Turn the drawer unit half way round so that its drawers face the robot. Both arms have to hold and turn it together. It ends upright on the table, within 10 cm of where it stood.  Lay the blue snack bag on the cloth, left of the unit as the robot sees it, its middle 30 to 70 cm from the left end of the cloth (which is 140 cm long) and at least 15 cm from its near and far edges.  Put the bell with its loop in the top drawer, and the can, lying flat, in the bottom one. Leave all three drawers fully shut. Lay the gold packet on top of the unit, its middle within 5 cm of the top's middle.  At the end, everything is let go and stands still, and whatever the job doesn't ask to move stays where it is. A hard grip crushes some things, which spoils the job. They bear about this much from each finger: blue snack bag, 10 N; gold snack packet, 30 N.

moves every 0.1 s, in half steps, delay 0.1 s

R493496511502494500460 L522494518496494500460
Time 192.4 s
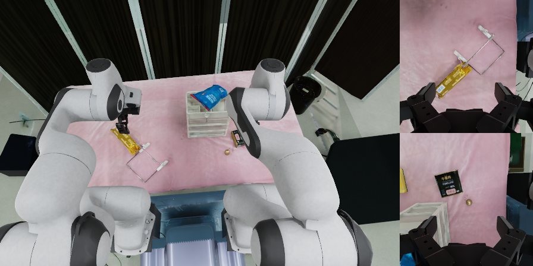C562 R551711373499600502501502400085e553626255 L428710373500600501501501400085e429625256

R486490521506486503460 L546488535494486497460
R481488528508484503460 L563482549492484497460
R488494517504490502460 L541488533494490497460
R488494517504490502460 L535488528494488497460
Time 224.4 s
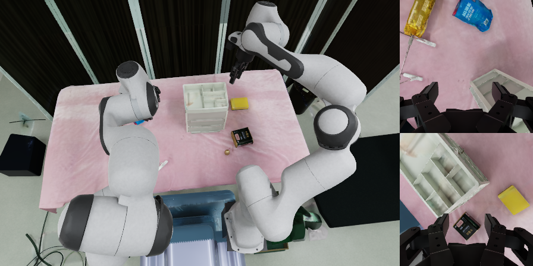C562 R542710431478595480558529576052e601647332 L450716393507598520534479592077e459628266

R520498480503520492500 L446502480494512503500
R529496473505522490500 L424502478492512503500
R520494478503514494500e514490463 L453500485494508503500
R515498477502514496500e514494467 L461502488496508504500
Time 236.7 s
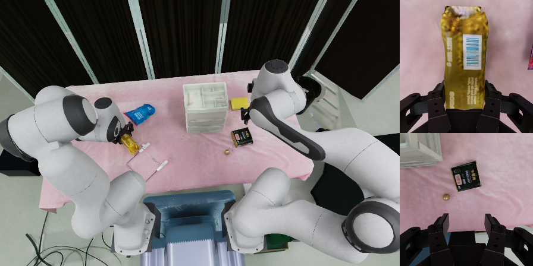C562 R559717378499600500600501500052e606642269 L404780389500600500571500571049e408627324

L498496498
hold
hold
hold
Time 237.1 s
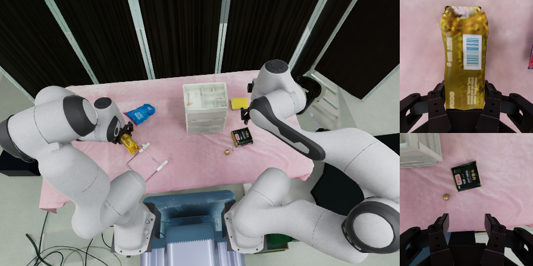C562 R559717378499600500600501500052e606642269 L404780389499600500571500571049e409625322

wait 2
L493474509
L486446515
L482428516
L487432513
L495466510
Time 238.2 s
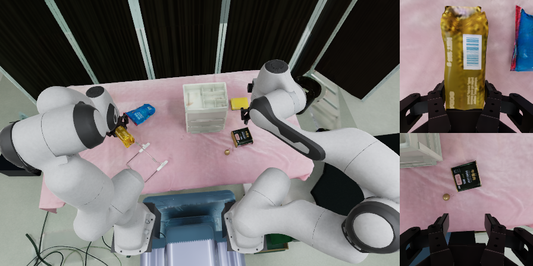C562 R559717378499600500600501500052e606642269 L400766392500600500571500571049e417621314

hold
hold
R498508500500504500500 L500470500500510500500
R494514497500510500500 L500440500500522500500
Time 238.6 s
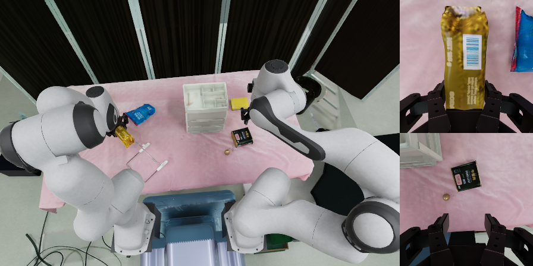C562 R559717378499600500600501499052e606641269 L400765393500600500573500569049e420621312

R492520497500512500500 L502418498498524500500
R494514497502508500500 L504448496498514500500
R496512500502508500500 L504456498498514498500
R494514497500510500500 L500448498500522498500
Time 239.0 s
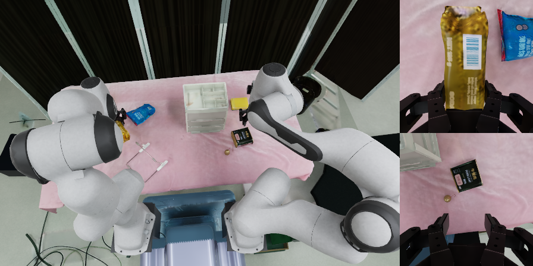C562 R557720378499600501600501492052e605640269 L400753392499600500582501557049e431618304

R492518497500510500500 L500422498500524500500
R494512499500506500500 L504446496500514500500
R496512500500508500500 L504456496498514498500
R496514500500512500500 L500448498498522498500
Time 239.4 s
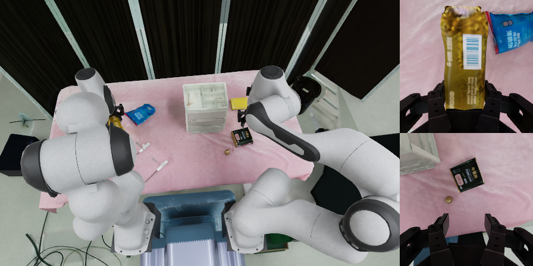C562 R556723377499600500599501486052e604639269 L400741392499600500589501545049e439618297

R492520499500512500500 L502420500500524498500
R494514499500506500500 L506444497500516498500
R494512497500506500500 L507456495500516498500
R494514497502510500500 L502450498500522498500
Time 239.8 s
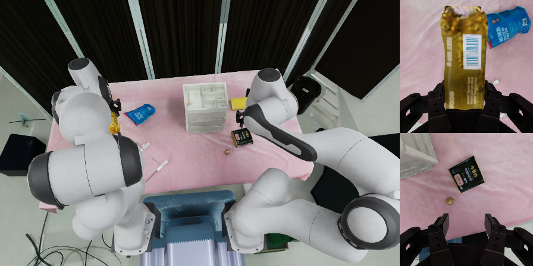C562 R555726377499600500598501479052e602638270 L400729392499600500595501531049e443619291

R492520497502512500500 L506422501500524500500
R492522499500514500500 L522424500498530500500
R490522499500514500500 L534438504498534498500e503502472
R492516499500508500500 L524464505500522498500
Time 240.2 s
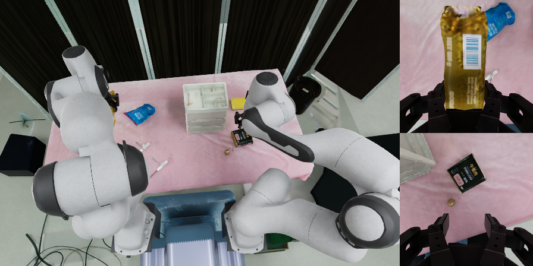C562 R554730376499600500595501470052e601637270 L404715393499600500600501510049e446619287

R490516497500508500500 L535478508500520500500
R492518497500514500500 L555488510498530500500
R492518499500510500500 L555488512500522500500
R492516499500508500500 L549490511500520498500
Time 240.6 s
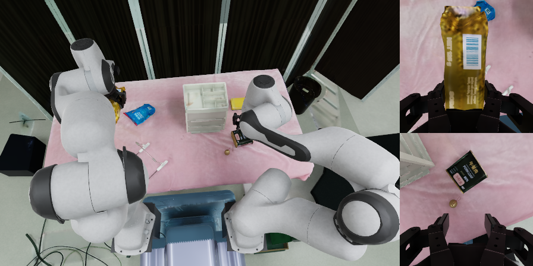C562 R552733375499600500593501464052e599635272 L413711396498600500600502493049e445619284

R494516499502510500500 L553500512500524498500
R492518497502510500500 L567504515500524498500
R492520497500510500500 L567502517500524500500
R494518499500510500500 L563502517500526498500
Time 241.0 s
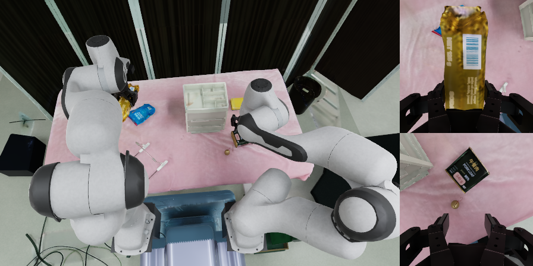C562 R550736375499600501590501457052e598633273 L424711398499600500597501475049e445619284

R492518499500510500500 L562500519500524498500
R488518497500510500500 L564500519500524500500
R490518497500510500500e503498512 L563502517500526500500
R492516499500508500500e505500513 L561502517500524500500
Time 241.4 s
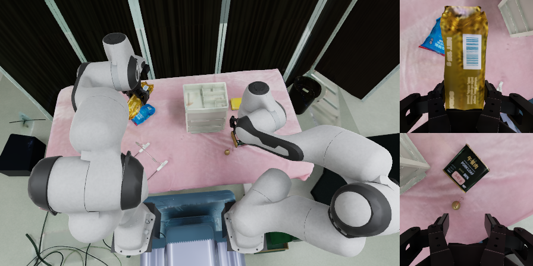C562 R549740374499600500587501450052e596632275 L437711402499600500590501457049e444619286

R492518499500508500500 L561502517500524500500
R492518499502510500500 L562500519498528500500
R490518499502510500500 L563502517498524500500
R490518497500508500500 L561502517500524500500
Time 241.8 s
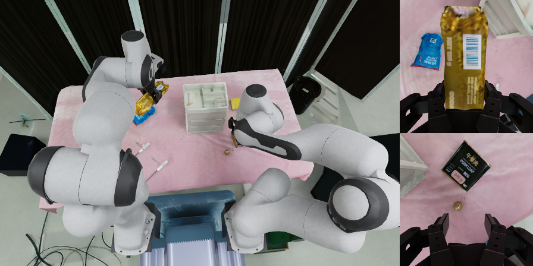C562 R547743374499600501583501444052e595631278 L451712406499600500581501441049e442618290

R494518497500508498500 L561500517500526500500
R492518499500508500500 L563500517500524498500
R490518499500508500500 L562502519500524500500
R490518499500510500500 L560502519500526500500
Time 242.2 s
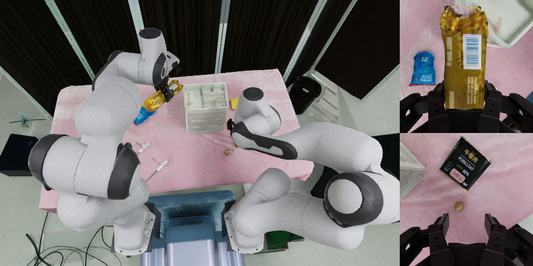C562 R546747374499600500580501439052e593629280 L463712409499600501568501427049e440618296

R490516499500508500500 L563502517500524500500
R490516497502508500500e500498514 L563500517498524500500
R492516497500508500500e500498514 L563500517498528500500
R492516497500506500500 L563500515498526500500
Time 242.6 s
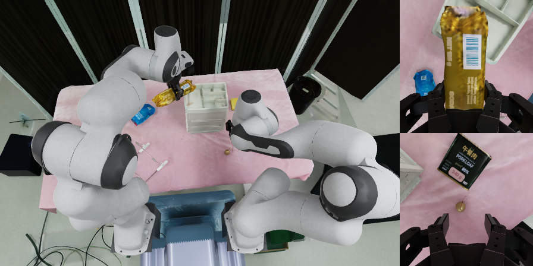C562 R545750373500600501576501434052e591627283 L476712413500600501552501415049e438619303

R490516499500508500500 L561500515500524500500
R490518499502508500500 L563500517500526500500
R490516497500506500500 L563500517500524500500
R492516497500506500500 L561502517498524500500
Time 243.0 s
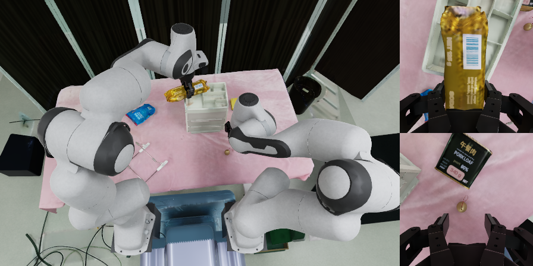C562 R543754372500600501572501431052e589626286 L489713416500600501536501407049e436621313

R492514499500508500500 L561500517498526502500
R490514499500508500500 L563500515498524500500
R488516497500508500500 L563506515500524500500
R488518499500508502500e494496521 L561514517500526500500
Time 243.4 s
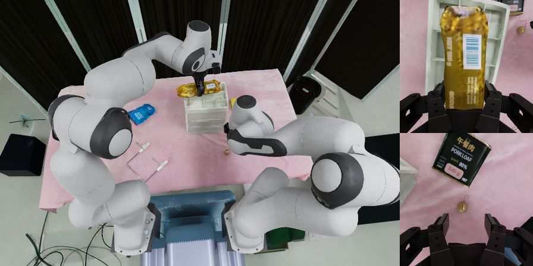C562 R542756372500600501568500427052e586624289 L502713420500600501518501402049e434624324

R492514497e500500516 L543512511500516502500
R494514499500504500500 L518528504e510512521
R492516499502508498500 L498542502500502502500e507506509
R488520497500508500500 L504548496
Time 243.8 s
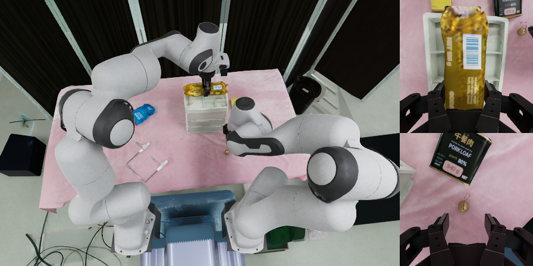C562 R541759372500600501564501423052e584623292 L507719421499600501511501401049e435628331

R488518497500508500500 L506538499
R492514499500508500500 L498512502500500500521
R492514499500506500500 L500500500500500500521
R490514497500504502500e494498517 L502482498500500498518
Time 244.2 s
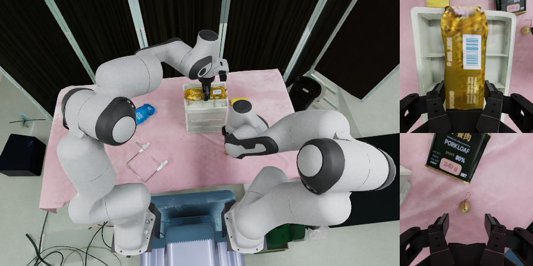C562 R539763371500600501560500420052e580622296 L507724422499600500510500401060e435629332

R492512497500504502500 L502470496500500500510
R496508498 L501460494
R496504500 L501462494
R496502500502502500500 L502470496
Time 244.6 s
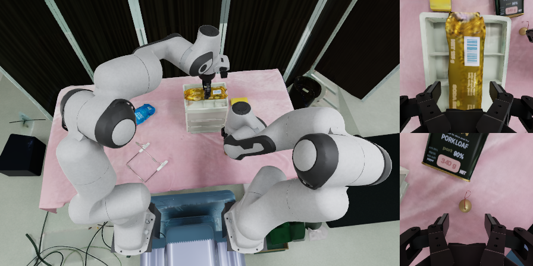C562 R538764371500600501559501419052e578622299 L508717422499600501511501401070e435628330

L500478496
L501482494
R498502500 L501482494
L501484494
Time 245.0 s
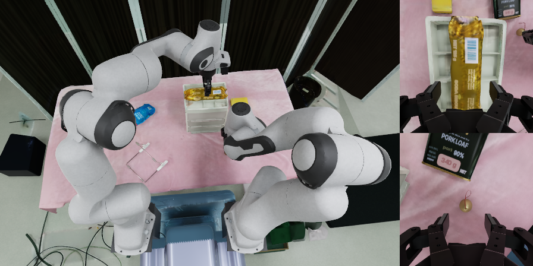C562 R538765371499600501558501419052e578622299 L507713422499600501511501401070e436627329

Re510504505 L500484496
Re511504505 L500484496
L500488496
L501494494
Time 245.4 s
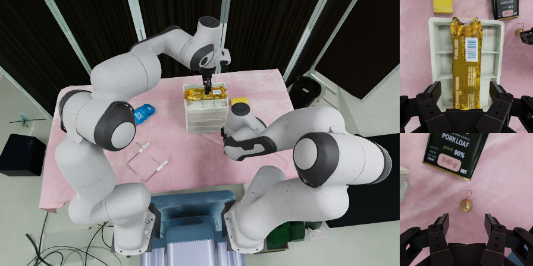C562 R538765371499600501558502418052e579622299 L507711422499600501511501401070e436627328

L501500494
L501500494
L501500494
L501500494
L500498498
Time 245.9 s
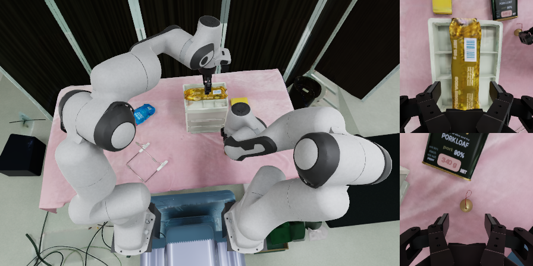C562 R538765371500600501558501419052e579622300 L507711421499600501510501401070e436627328

hold
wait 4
R500528502
R502554504
R501568506
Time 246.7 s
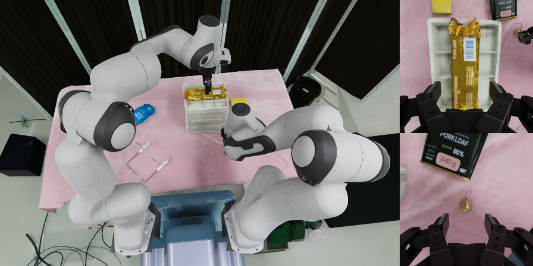C562 R538770371499600501558501418052e574621304 L507710421499600500510501401070e436626328

R499560506
R500552504
R504558502e531532586
R509550507502502500460e534530576
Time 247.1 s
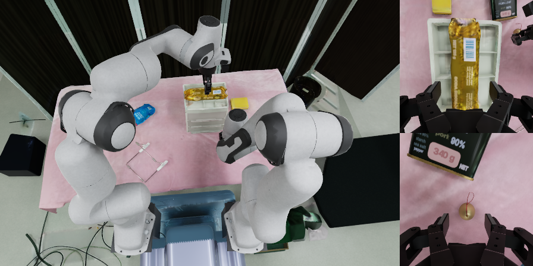C562 R537777372499600501558502418052e560621316 L508710421499600500510500401070e436626328

R510544503500502498460e521526563
R510534499500500496460e507518547
R508522499500500496460e501512530
R504510500500500498469
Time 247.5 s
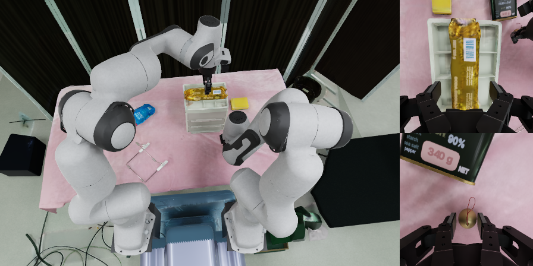C562 R538782372500600501558501418026e563624322 L508710421499600500510500401070e436626328

R502500502500500500474
R502500502500500500474
R502500502500500500474
hold
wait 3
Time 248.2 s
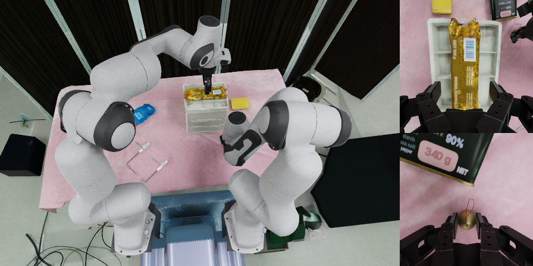C562 R538783372500600501557500418026e563624322 L508710421499600500510500401070e436626328

R500464500
R500430500
R505402494e561474364
R500386484e639496348
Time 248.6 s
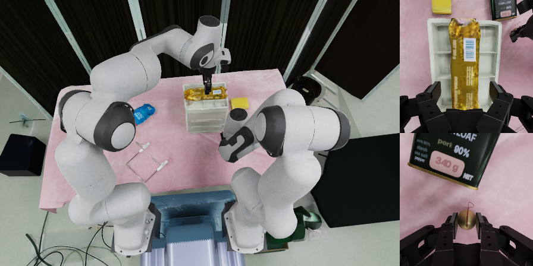C562 R540777373502600499557498418026e556621315 L508710421499600500510500401070e436626328

R487400487503500506490e683506373
R476414495507500513490e728514402
R468438497506498515490e760522444
R474466495505498511490e775526488
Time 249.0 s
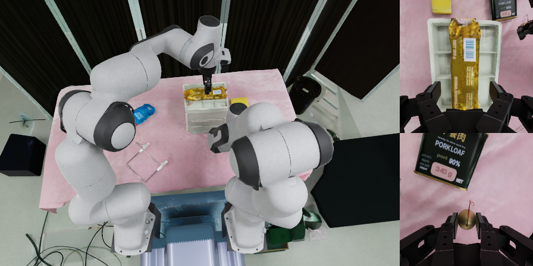C562 R539766372501600500558499418026e543618300 L508710421499600500510500401070e436626328

R496494498e779530528
R506506501e780530549
Re779530544
Re777530538
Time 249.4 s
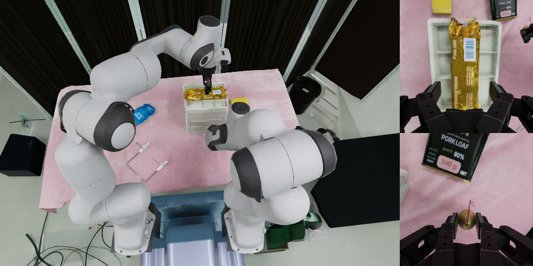C562 R538765372500600500558500418026e543618295 L508710421499600500510500401070e436626328

Re776530536
Re777530538
Re777530538
Re777530540
Le476506516
Le454514533
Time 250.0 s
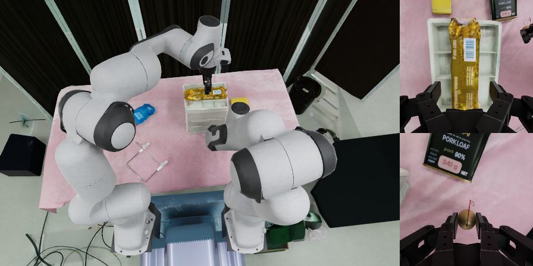C562 R538765372500600501558501418026e543618295 L508710421499600500510501401070e434627330

Le439522546
Le441528546
Le441532546
L487494509e432538549
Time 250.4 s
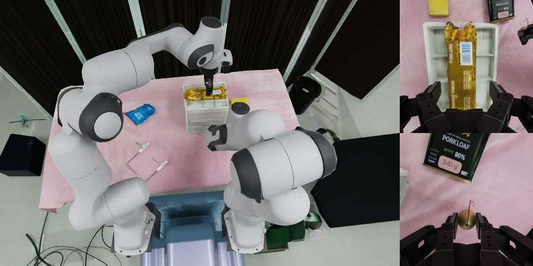C562 R538765372500600501558501418026e543618295 L509712420498600500509500400070e426632337

L485490512e428546555
L493488507e432552555
L498484504e438556552
L497486506e442562552
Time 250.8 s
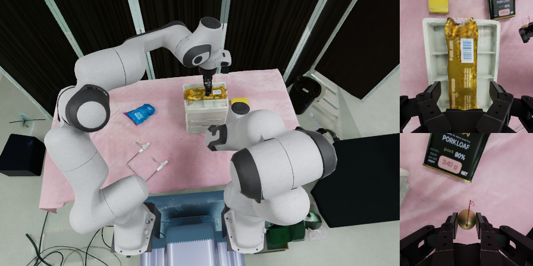C562 R538765372500600501558501418026e543618295 L508712420498600499509500400070e417639345

L493490509e444570554
L493492509e450574555
L495490508e458576552
L497490506e464580550
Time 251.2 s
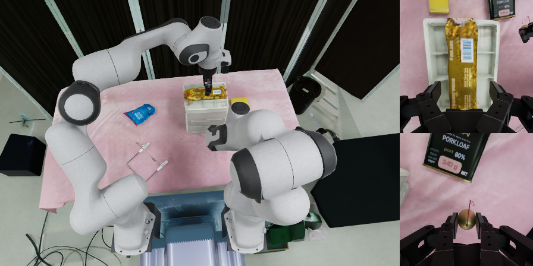C562 R538765372500600501558501418026e543618295 L508711420499600500509500400070e411649353

L495496508e470586551
L495498508e476592550
L495496508e483592546
L495494506e490572533
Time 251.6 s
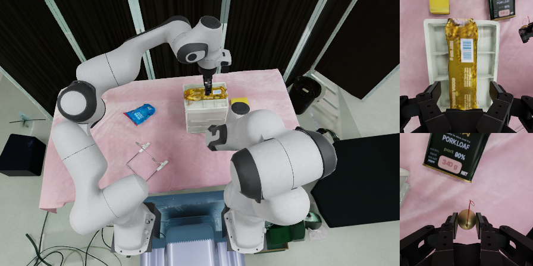C562 R538765372500600501558501418026e543618295 L508711420499600500509500400070e408660359

L495498506
L495500508
L495500506
hold
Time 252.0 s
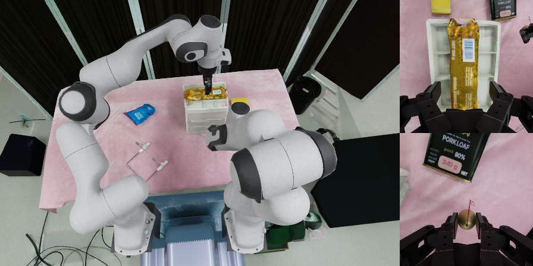C562 R538765372500600501558501418026e543618295 L507710421499600500510500400070e407665362

hold
hold
hold
hold
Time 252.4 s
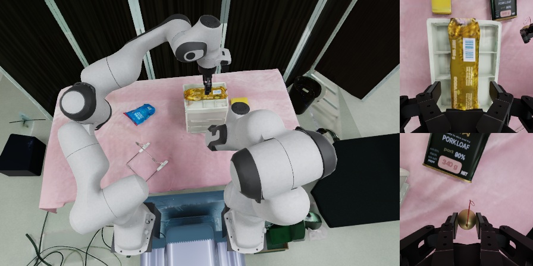C562 R538765372500600501558501418026e543618295 L507710421499600500510501401070e407667363

hold
hold
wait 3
R493476491502488500490 L489500473510500497500
R486454482504474498490 L478500445521500496500
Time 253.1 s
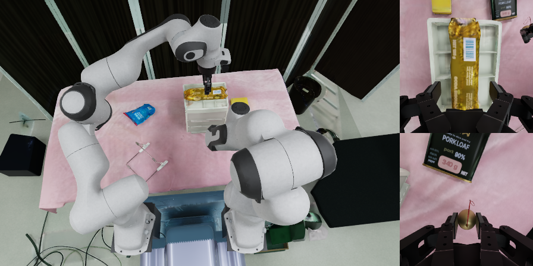C562 R538764372500600502561501420026e542618291 L507710420499600502510502401070e403667362

R486454480504478498490 L474502443519500494500
R486456478502478498490 L471506449519500494500
R488454481502472498490 L477510451521498492500
R490460485502480498490 L485510452519498496500
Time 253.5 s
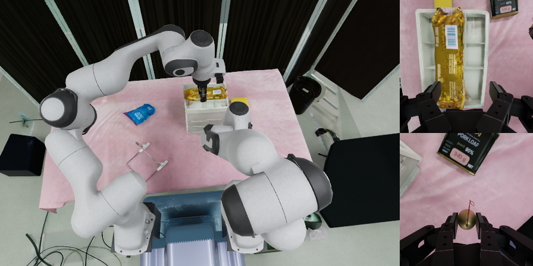C562 R535754368500600505575503434026e536622273 L502711409503598517511517402070e391667356

R490458483502478498490 L481518454521498492500
R490456483502470498490e463550414 L484526462523498488500
R491438491506466499490e460560403 L484548446530498483460
R497442494506466497490 L481560450530496481460
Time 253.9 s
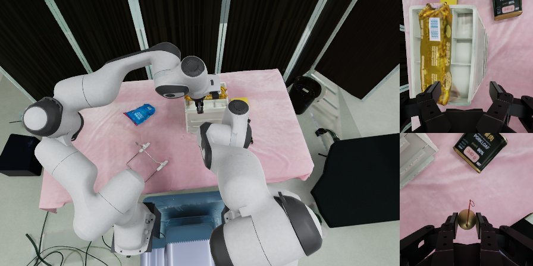C562 R533743365501600509587503451026e530629256 L499716399509593535515533407067e379670349

R505456509504466498490 L488566466527496477460
R510458519502466498490e477516489 L495570475523496476460
R509472513500482498490e458522493 L497546488514498485460
R516476520502482496490 L499546494512498485469
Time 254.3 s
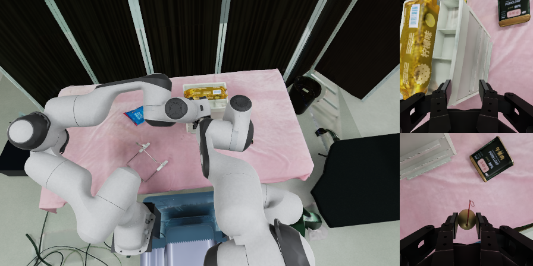C562 R534734368499599512595504470026e527635248 L497728393521584550523545414032e367678341

R519476530504472496490 L504554500514496479478
R513478528502480498490e474500519 L503556490510500481486
R521480532500480498490e460498534 L496556496506500481495e477518475
R526482539502476496490 L499546512508496481500e486506482
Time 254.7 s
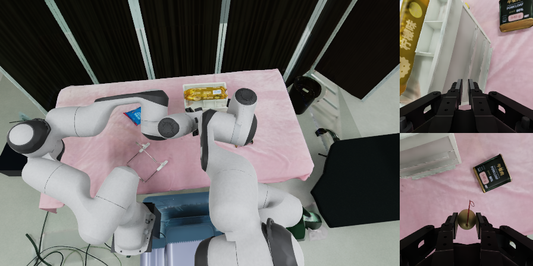C562 R537730374500599515599502488026e522635251 L497737393531576557532548418009e362685338

R524482541502480500490 L504560504508498481500
R518490534500484500490e481486542 L504534496503500490500
R517492530502486498490e470498533 L500508498e500488498
R516494524502490498490 Le506468499
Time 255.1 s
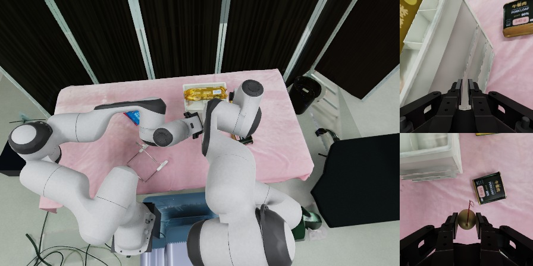C562 R541727381498599517600502501026e519633258 L498744394536571560536548420009e361686336

R510498517500492498490
R508498515500492498490
R510496515500494498490 L500504498
R511496513500494500490e488498521
